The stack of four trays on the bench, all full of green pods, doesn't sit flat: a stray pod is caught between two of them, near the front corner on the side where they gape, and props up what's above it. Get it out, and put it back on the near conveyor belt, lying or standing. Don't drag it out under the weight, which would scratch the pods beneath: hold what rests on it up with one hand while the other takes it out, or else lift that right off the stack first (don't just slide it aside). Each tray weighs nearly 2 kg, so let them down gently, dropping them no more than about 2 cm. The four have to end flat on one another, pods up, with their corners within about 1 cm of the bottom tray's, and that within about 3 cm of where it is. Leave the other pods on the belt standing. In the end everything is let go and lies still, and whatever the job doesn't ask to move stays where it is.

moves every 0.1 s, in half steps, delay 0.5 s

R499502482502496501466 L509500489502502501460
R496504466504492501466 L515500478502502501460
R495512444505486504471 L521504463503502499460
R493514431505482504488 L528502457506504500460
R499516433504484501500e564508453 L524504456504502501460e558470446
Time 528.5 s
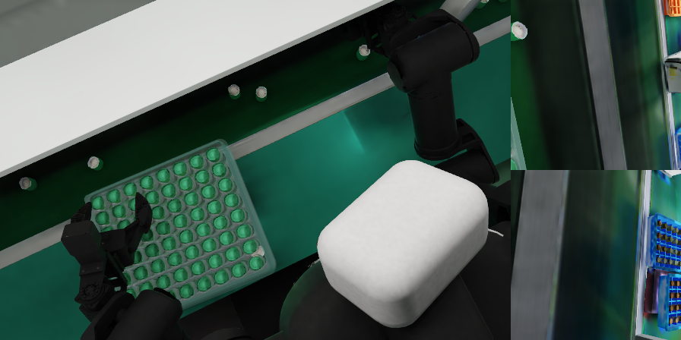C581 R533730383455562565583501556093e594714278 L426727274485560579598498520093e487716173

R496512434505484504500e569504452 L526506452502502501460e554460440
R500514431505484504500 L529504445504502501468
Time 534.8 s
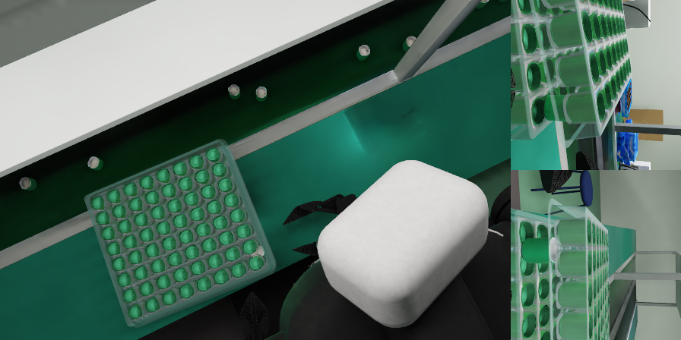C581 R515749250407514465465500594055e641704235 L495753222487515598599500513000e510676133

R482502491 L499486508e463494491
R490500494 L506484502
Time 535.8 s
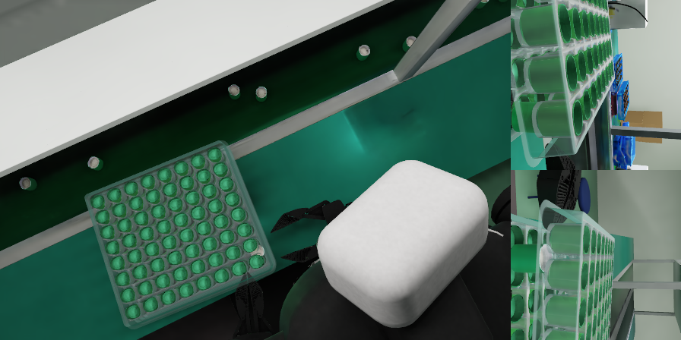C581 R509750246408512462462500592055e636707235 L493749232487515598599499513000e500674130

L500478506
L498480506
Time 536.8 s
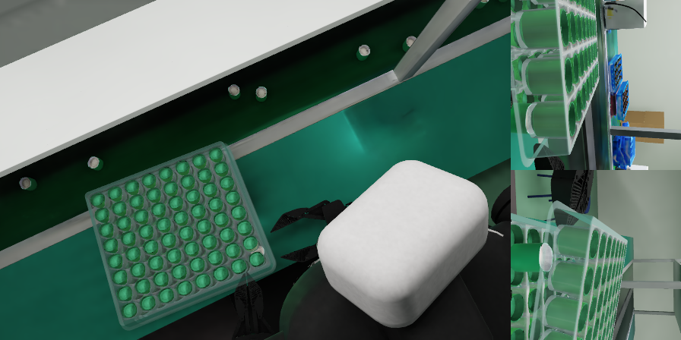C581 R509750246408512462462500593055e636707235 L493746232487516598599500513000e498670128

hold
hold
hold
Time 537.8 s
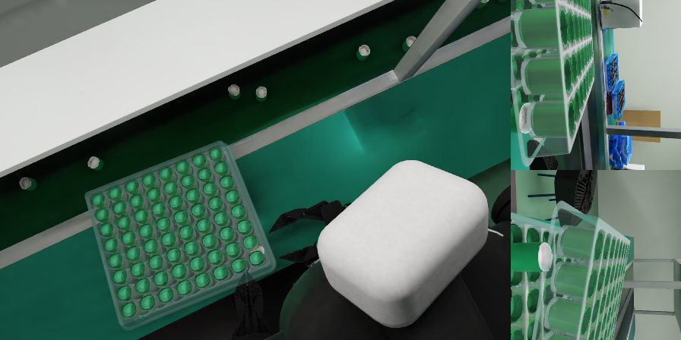C581 R507750246408512463462500593055e635708235 L493744232488515598599500513000e498670128

R487500495
R485500494
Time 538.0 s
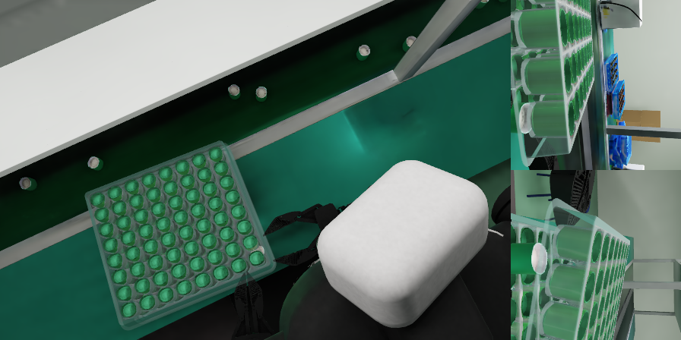C581 R504751244408512463462500593055e633709234 L493744232488515598599500513000e498670128

R487502495
R487502495
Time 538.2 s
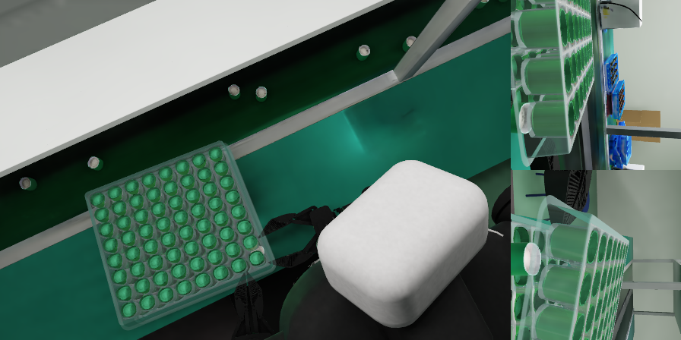C581 R502750243408512462462500593055e632709234 L493744232488515598599500513000e498670128

R489500496
R493500497
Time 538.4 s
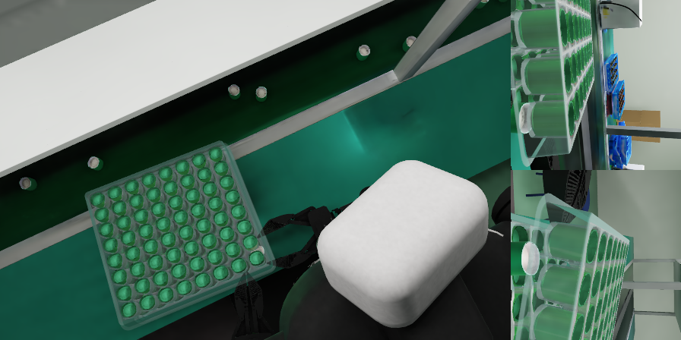C581 R500750243408512462462500593055e631710233 L493744232488515598599500513000e498670128

hold
hold
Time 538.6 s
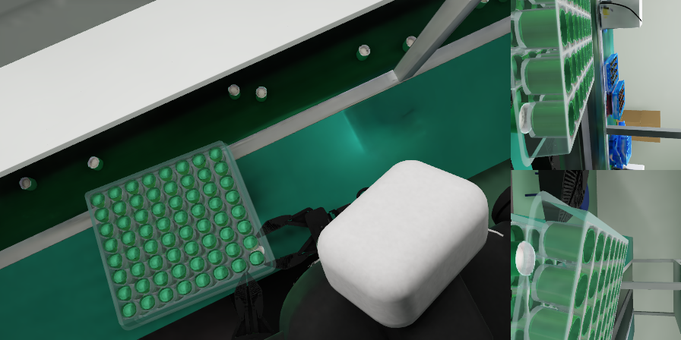C581 R499750242408512462462500593055e630710233 L493744232488515598599500513000e498670128

hold
hold
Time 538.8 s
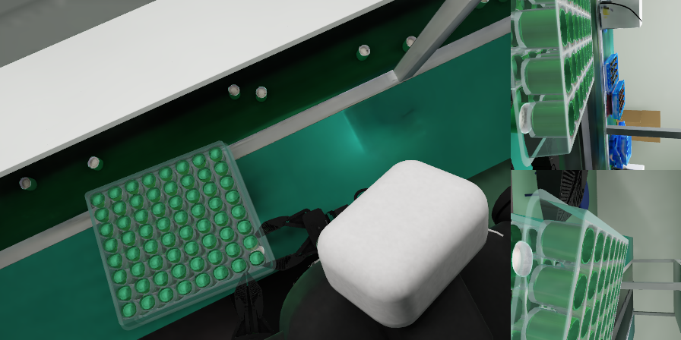C581 R498750242408512462462500593055e629711233 L493744232488515598599500513000e498670128

R502500501500498500461
R502500501500498500461
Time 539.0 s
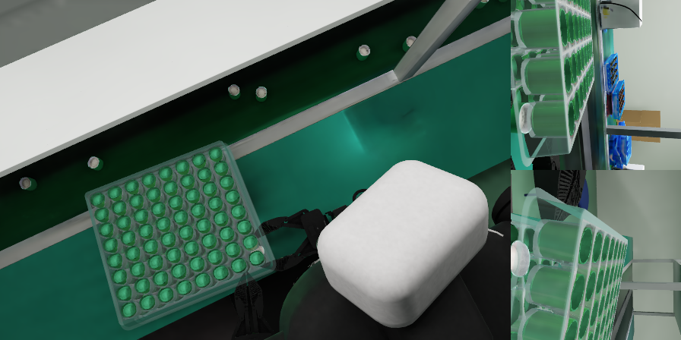C581 R497750241408512462462500593055e629711233 L493744232488515598599500513000e498670128

R500500500500500500470
R501502498500500500488
R501500498500500500488
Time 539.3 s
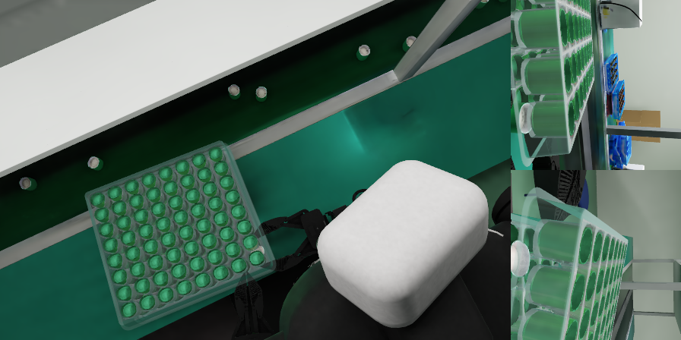C581 R497750241408512462462500593055e629711233 L493744232488515598599500513000e498670128

R501500498500500500488
hold
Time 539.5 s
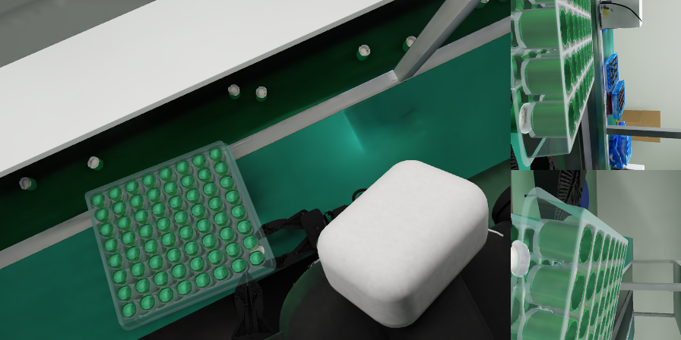C581 R497750242408512462462500592028e629711233 L493744232488515598599500513000e498670128

hold
hold
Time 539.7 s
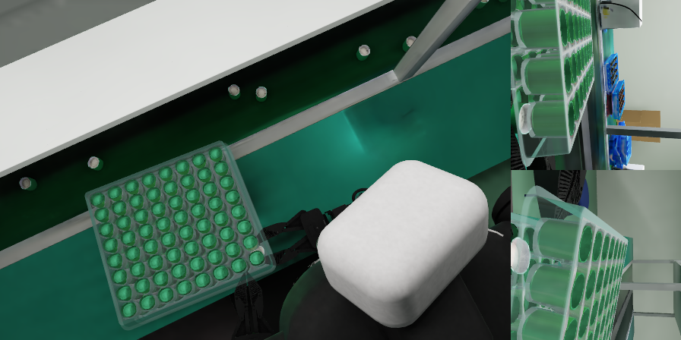C581 R497750242408512462462500592028e629711233 L493744232488515598599500513000e498670128

hold
R515498506
R530496512
R547496523
R557496529
R565498532 L501508498
R566498533 L501518496
R552498527 L501518496
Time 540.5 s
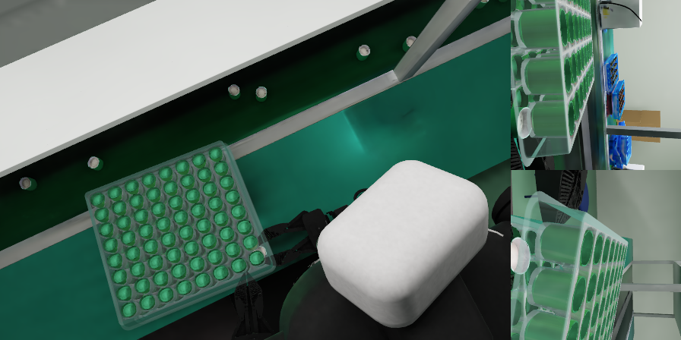C581 R499750242408512462462500592028e630710233 L493744232488515598599500513000e498670128

R540502540501506498490 L501518496
R538504556501510498490 L504520495
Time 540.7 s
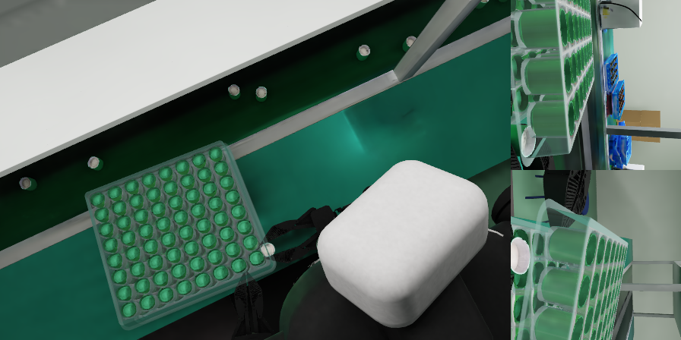C581 R506750244408512462461500592028e635708235 L493744232488515598599500513000e498670129

R536506562503510497490 L504522495
R523512565502514494490 L504520495e489518506
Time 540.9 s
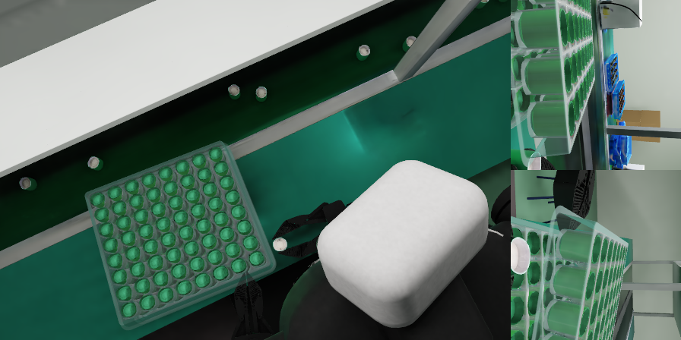C581 R513750247408512462462500592028e639706236 L493746232488515598599500513000e498671129

R511512574502518494490 L505520493e486518507
R510514577502520494490 L507520494
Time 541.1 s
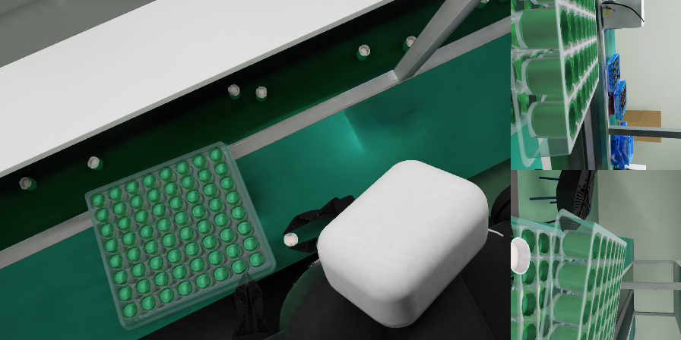C581 R516750249408512462462500593028e641704237 L493747232488514598599500512000e498672129

R506508550501512496490 L508514497
R504508549501512496490 L508508497
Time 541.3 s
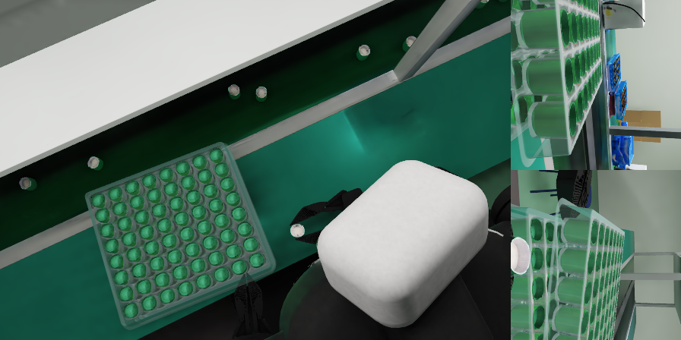C581 R520750255407513465465500594028e643703238 L493749231487514598599500513000e498674130

R504510566501516496490 L509506495
R506510580502520494490 L509508493
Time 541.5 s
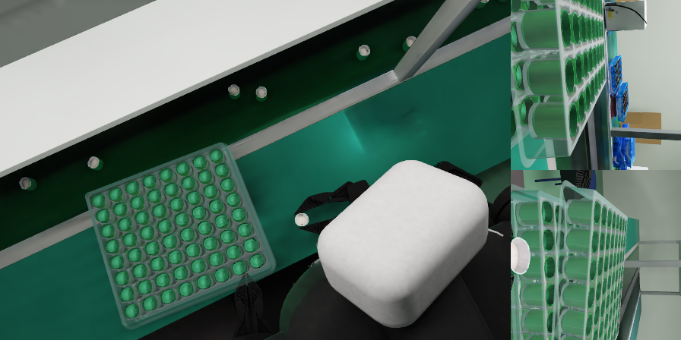C581 R521751261406515470470500595028e644702239 L492751231487514598599500513000e497676131

R502506553503512497490 L509508495
R501502550503512499490 L509508493
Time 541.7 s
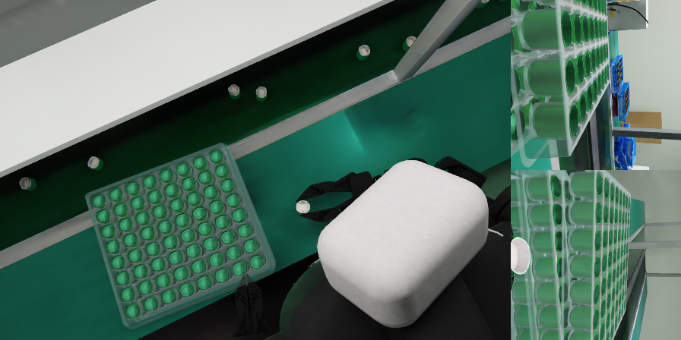C581 R522753268404517476476500597028e644702239 L492753231487514598599500513000e497677131

R503508568501518496490 L510512491
R506512580502520494490 L511514489
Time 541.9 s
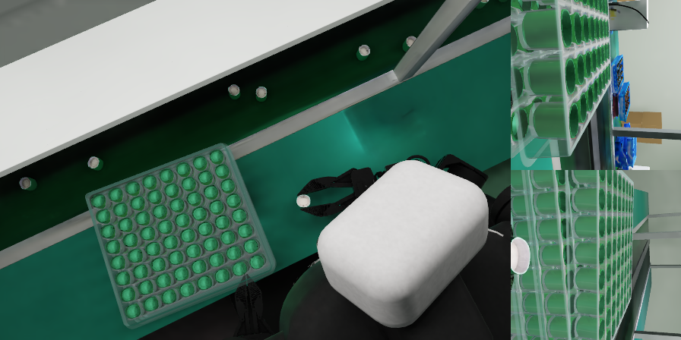C581 R523755274404519482482501598028e644702239 L493753230487514598599500513000e497678132

R503504551501512498490 L510512491e489504500
R503504551501512498490 L510514491e489502500
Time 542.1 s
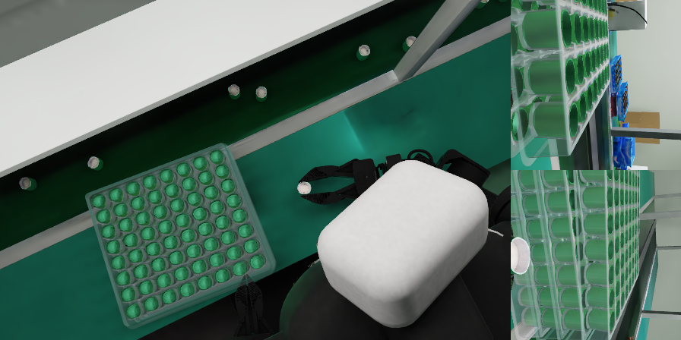C581 R524756279403521486486501599028e644703239 L493753230487513598599500513000e497679132

R503510568500516496490 L511516489
R506508582502520494490 L512518487
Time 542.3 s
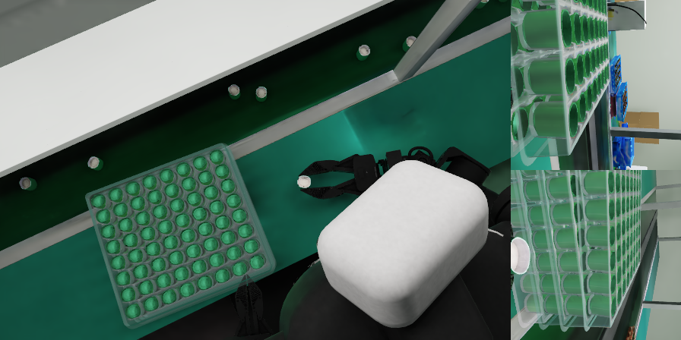C581 R524757284403522491490500600028e643703240 L493753230487513598599500513000e497679132

R502502553503512499490 L511518489
R502502548501512498490 L511520489
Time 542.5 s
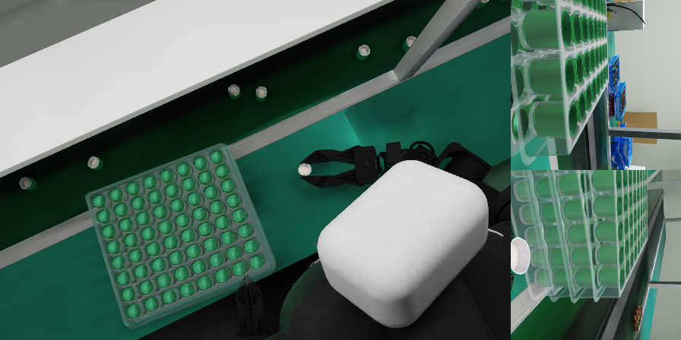C581 R525758291403524497497500600028e642704240 L493753230486512598599500514000e497679132

R504508566500518496490 L512522487
R506506580501520496490 L512524486494500500500
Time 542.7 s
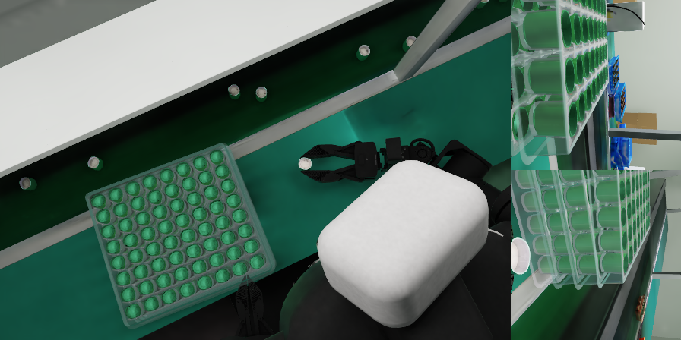C581 R525760297404526502502501600028e641705241 L493753230487512598599500514000e496680133

R502500553501512498490 L512524486494500500500
R502504553499512497490 L516522476492502499500e494498498
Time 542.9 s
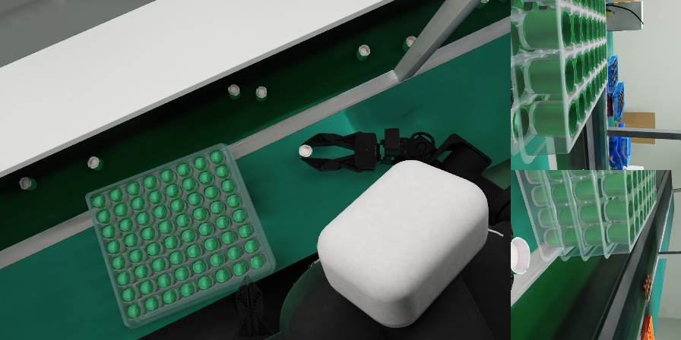C581 R525760302404528506507500600028e641705242 L493753230487512598599500513000e496680133

R503508568500516496490 L520522467492502499500e493494497
R506506582501520496490 L522518461493502497500
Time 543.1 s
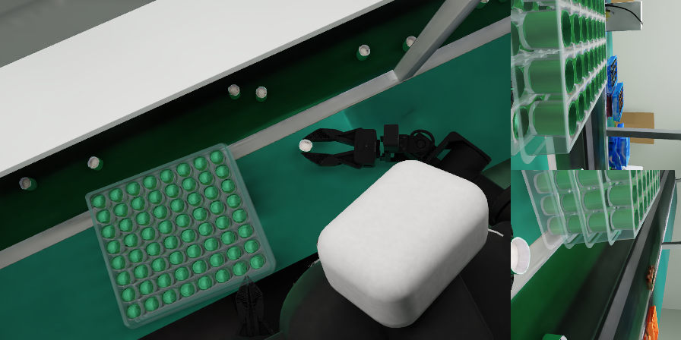C581 R526762308405530512513501599028e639706242 L493753230487511599599500513000e496681133

R503500551501512498490 L515506480
R503502551501512498490 L513502473
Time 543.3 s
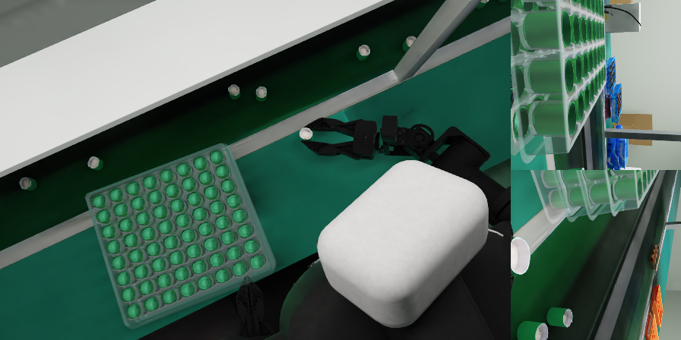C581 R527763314406531517518500598028e638707243 L493754229485510598599500515000e497681133

R505508567500516496490 L518486466
R505508579500520496490 L518480462
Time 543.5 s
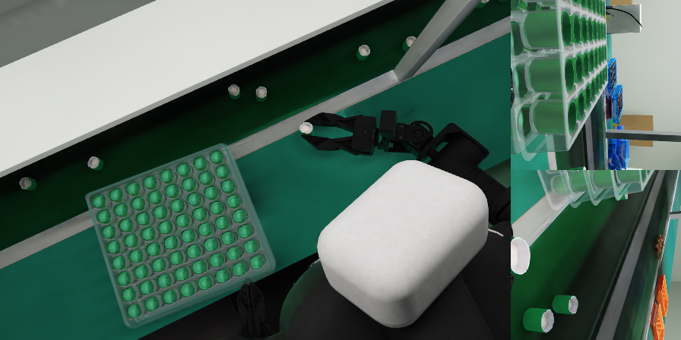C581 R527764318408533520521501598028e637708244 L494755227486512598599501514000e496681133

R502500553501512498490 L510492474
R496510548501510498490 L508494480
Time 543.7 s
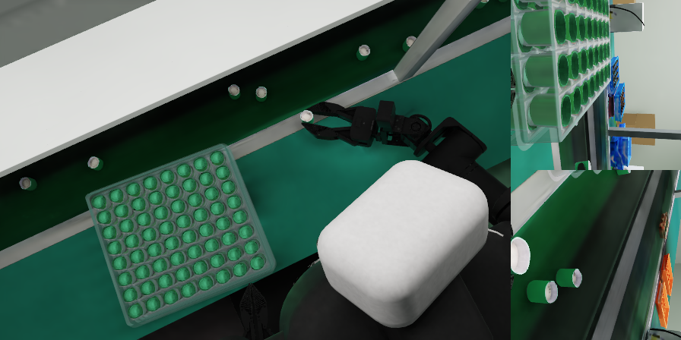C581 R527765325409534525527500596028e635709245 L495755225486512598599500514000e496680133

R497522557499512497490 L508488480
R493520555499512497490 L510486476
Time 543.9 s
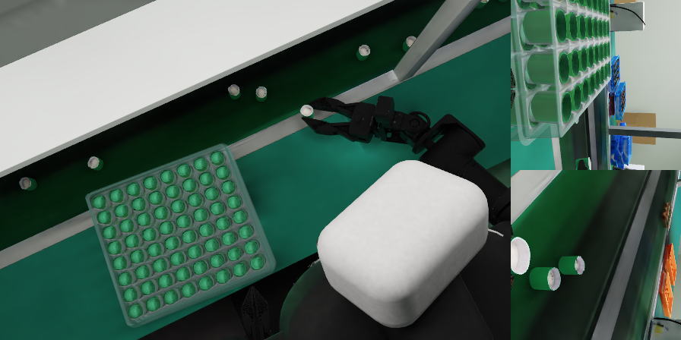C581 R528766329411536529531501595028e634710246 L496753223486512598599500514000e497679132

R487522538500508500490 L507498483
R483522521 L504508491
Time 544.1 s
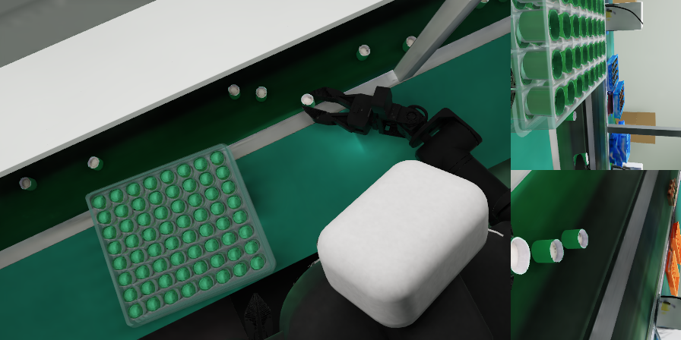C581 R528767336414537534537500593028e632711248 L498750220486512598599499514000e497676131

R484524513 L502510494e487500499
R488516513 L502510494e486500498
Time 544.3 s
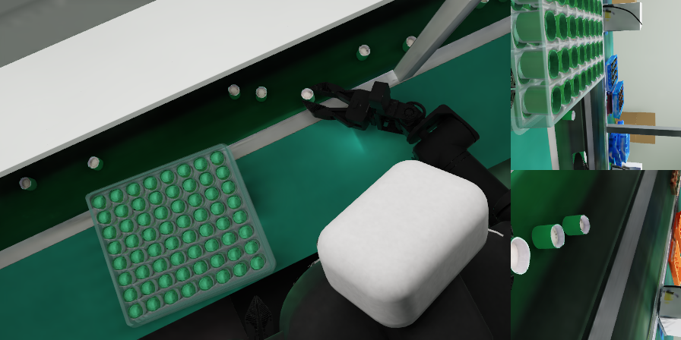C581 R528769341415538537540500592028e629712250 L498748219486512598599499514000e498674130

R490512509 L509510495
R493510508 L504508495
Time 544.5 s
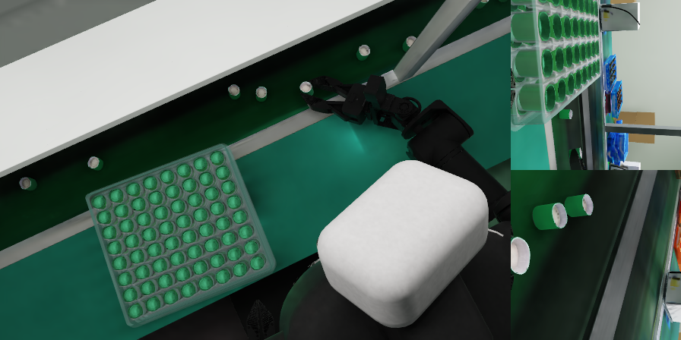C581 R528772345417539540544500590028e626714252 L499746217486512598599499514000e498672129

R493508506 L501506496
R496506505 L501504498
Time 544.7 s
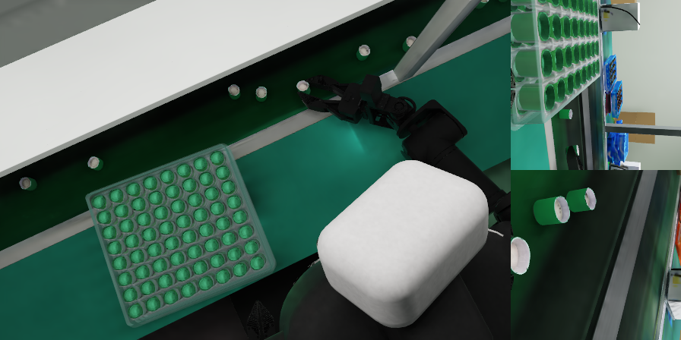C581 R526776347418539541544500590028e623715254 L498746217485512598599500515000e497671129

R496506505
R496508505
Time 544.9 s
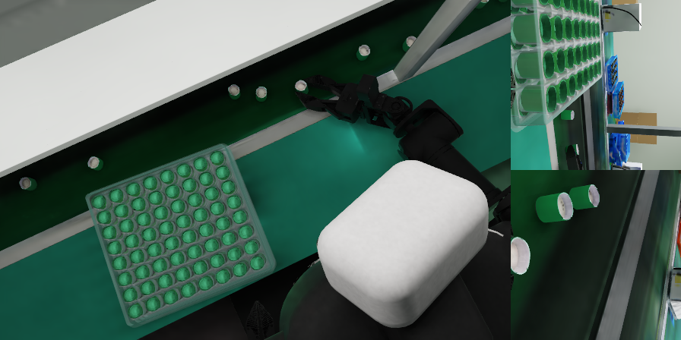C581 R525777348418539541544500590028e622715255 L499747217486513598599500514000e497671129

R494506504
R497502503e504498510
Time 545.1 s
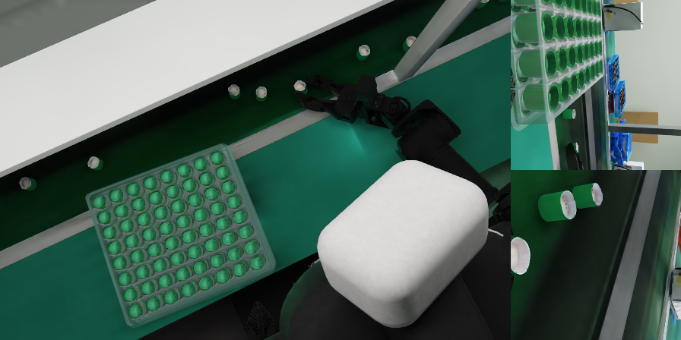C581 R525778348418539541544500590028e621716255 L499747217486514598599500514000e497671129

Re507496509
hold
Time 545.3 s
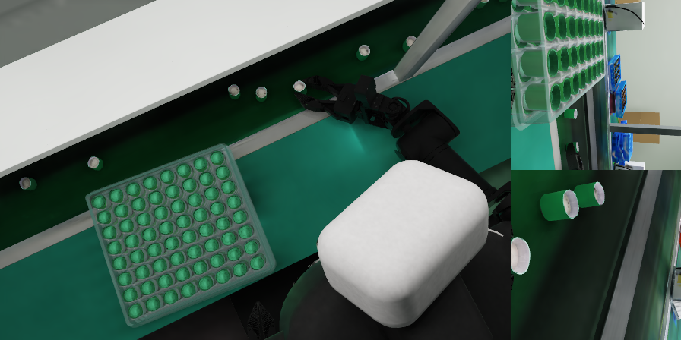C581 R525779348418539541544500590028e620716256 L499747217486514598599500514000e497671129

hold
hold
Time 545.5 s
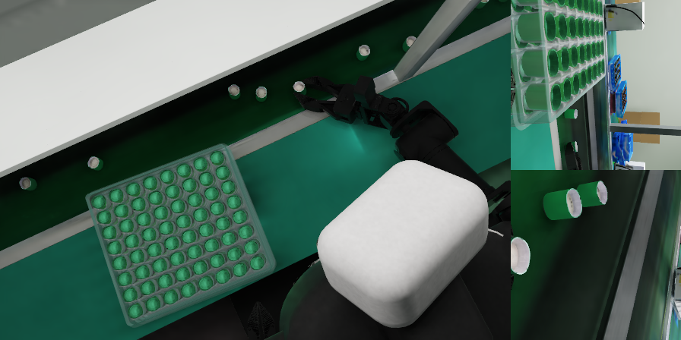C581 R525780348417539541544500590028e620716256 L499747216486514598599500514000e496671129

R499500502500502500524
R499498502500502500524
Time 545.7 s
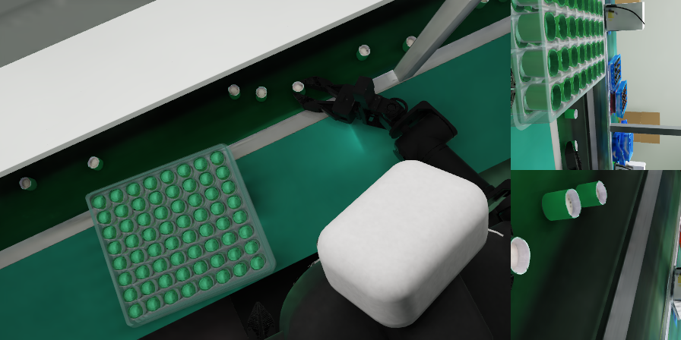C581 R524780348417539541544500590028e620716257 L499747216487514598599500514000e496671129

R506490496500500500519
R516482491500500500507
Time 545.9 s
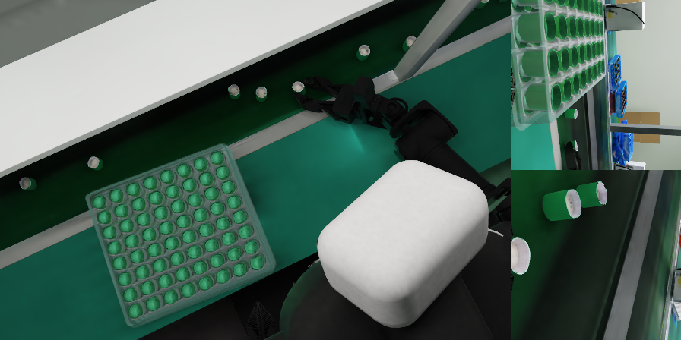C581 R524780348417539541544500590028e620716257 L499747216487514598599500514000e496671129

R530468489
R539454483
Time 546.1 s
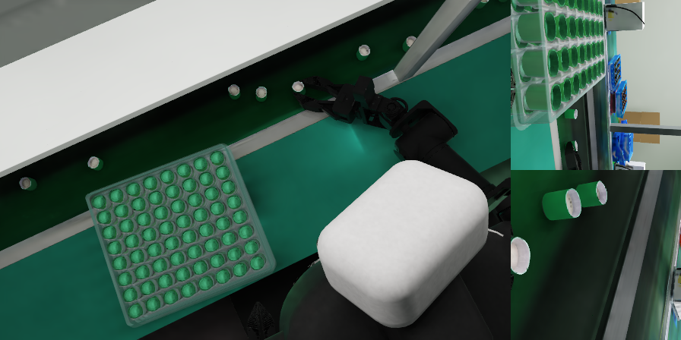C581 R524781348417539541545500590030e620716257 L499747217487514598599500514000e496671129

R539442483
R536438484
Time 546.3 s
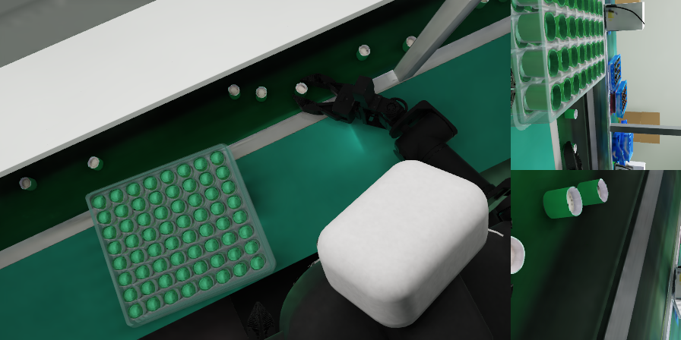C581 R524780348418539541545500589047e621716257 L499747217487514598599500514000e496671129

R529448488
R522460489
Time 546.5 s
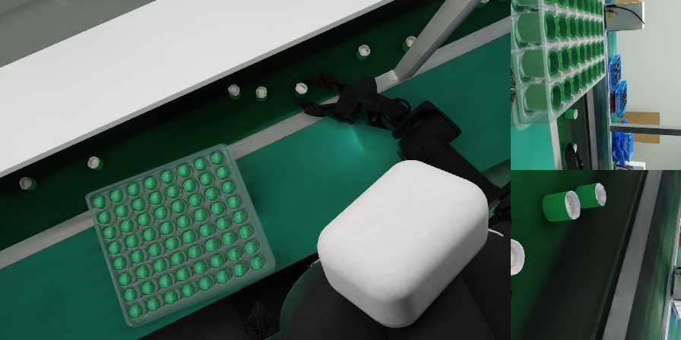C581 R526778347418539541545501589050e623715255 L499747217487514598599500514000e496671129

R513480494
R504492500
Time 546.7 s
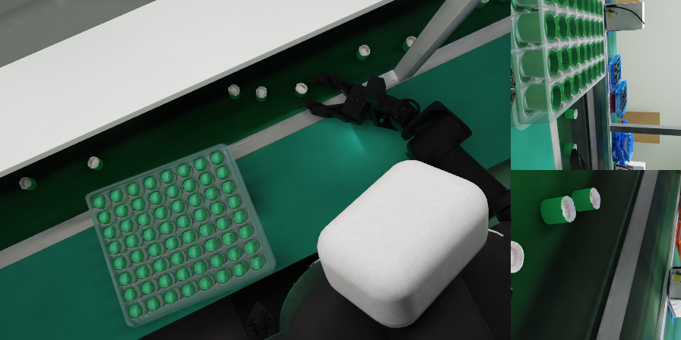C581 R530773345418539541545501589050e628713253 L499747217487514598599500514000e496671129

R501498503
R501496503
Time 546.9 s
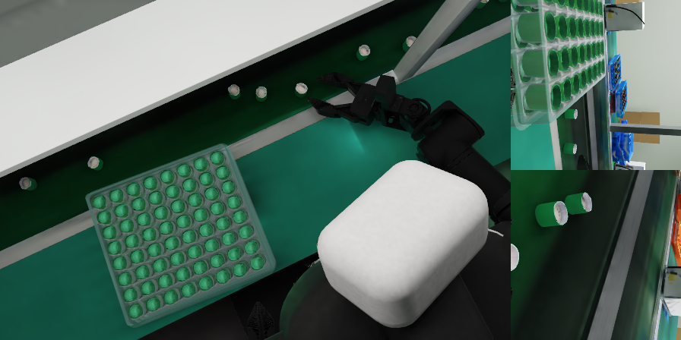C581 R533768344418539541545501589050e633711250 L499747217487514598599500514000e496671129

hold
R501496503
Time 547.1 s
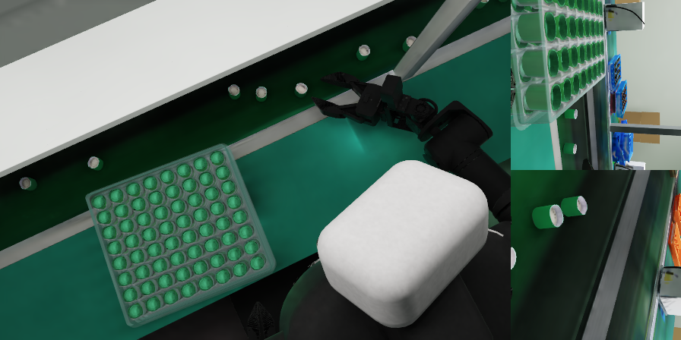C581 R535764343418539541545500589050e635709249 L499747217487514598599500514000e496671129

hold
hold
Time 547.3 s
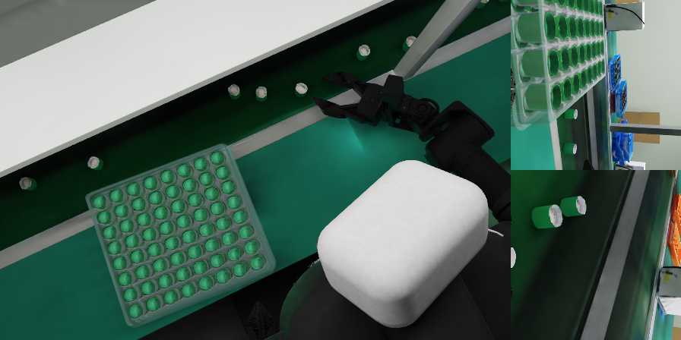C581 R535764343418539541545500589050e636709249 L499747217487514598599500514000e496671129

hold
hold
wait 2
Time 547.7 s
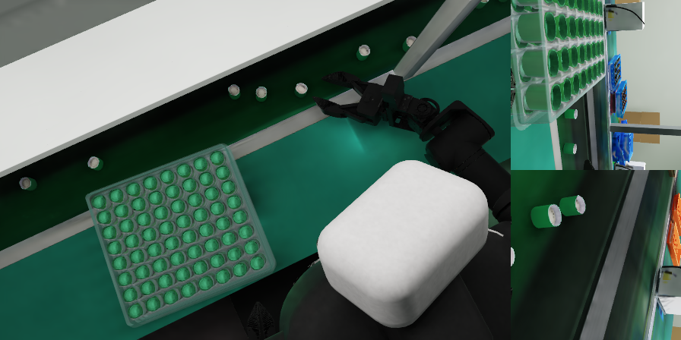C581 R535764343418539541545500589050e636709249 L499747217487514598599500514000e496671129

hold
hold
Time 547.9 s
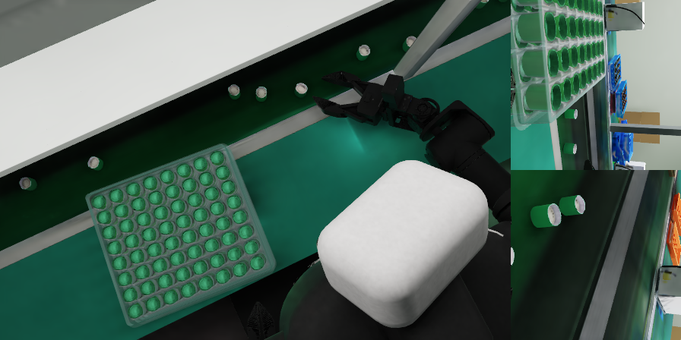C581 R536764343418539541545500589050e636709249 L499747217487514598599500514000e496671129

hold
hold
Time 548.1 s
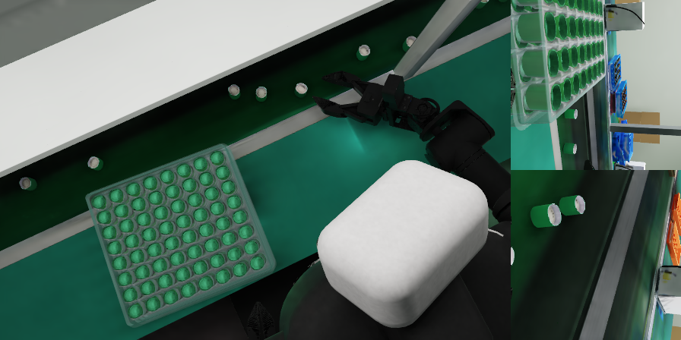C581 R536764343418539541545500589050e636709249 L499747217487514598599500514000e496671129

hold
hold
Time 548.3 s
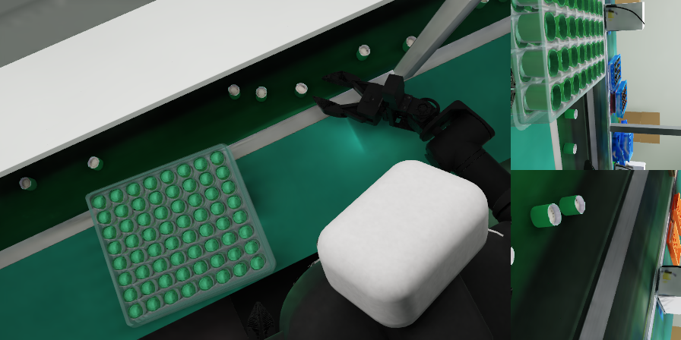C581 R536764343418539541545500589050e636709249 L499747217487514598599500514000e496671129

hold
hold
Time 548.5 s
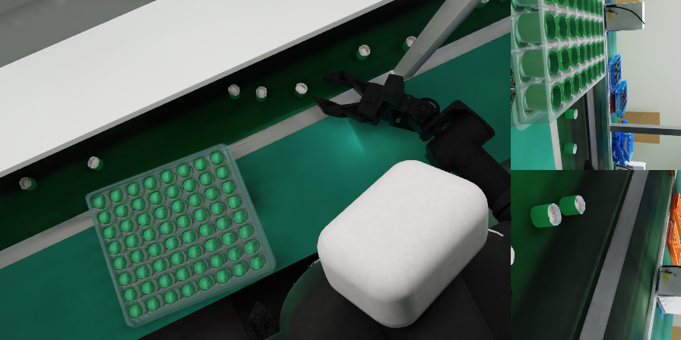C581 R536764343418539541545500589050e636709249 L499747217487514598599500514000e496671129

done
